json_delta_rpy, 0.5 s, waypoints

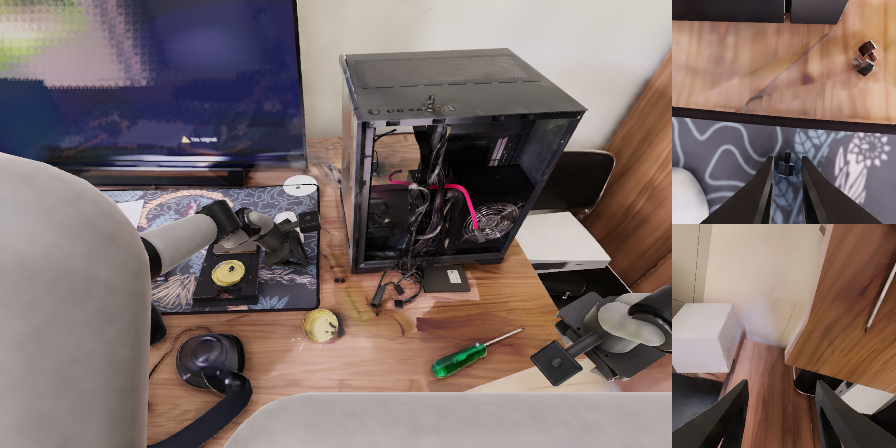R 279 -319 115, 8 -20 -98, 91 41 -1, 42. L 537 135 17, 6 -56 -83, -99 -11 1, 18. Base. Camera 64 60 616, 70 0 -71, 0 -100 0

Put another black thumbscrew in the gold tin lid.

{"right": {"position": {"x": 0.0, "y": -0.1, "z": 0.0}, "rotation": {"roll": 0.0, "pitch": 0.0, "yaw": 0.1}}, "left": {"position": {"x": 0.5, "y": -0.8, "z": -2.1}, "rotation": {"roll": -0.5, "pitch": -0.1, "yaw": 0.1}, "grip": 0.01}}
